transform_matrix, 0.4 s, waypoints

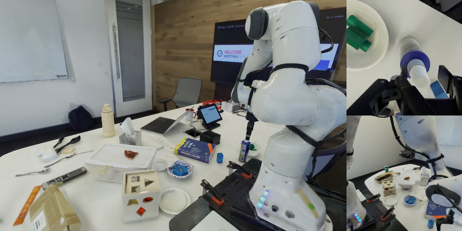R 293 -445 177, 0 3 -100, -35 94 3, 48. Camera -99 561 659, 68 -64 -34, -67 -74 3
matrix: -0.936 -0.351 -0.005 0.293 -0.351 0.936 0.029 -0.445 -0.005 0.028 -1.000 0.177; gripper: 0.048

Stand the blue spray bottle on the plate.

matrix: -0.936 -0.351 0.007 0.296 -0.351 0.936 0.004 -0.450 -0.008 0.001 -1.000 0.159
